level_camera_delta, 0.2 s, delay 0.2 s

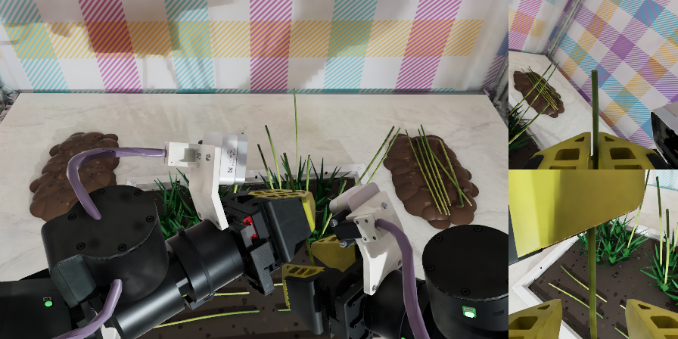R 53 371 215, -67 39 64, 73 16 67, 39. L 46 310 245, 81 3 58, 49 -57 -66, 4. Camera 585, 0 73 68, 100 0 0

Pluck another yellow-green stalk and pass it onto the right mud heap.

R498503501500499499501 L500500500500500500496
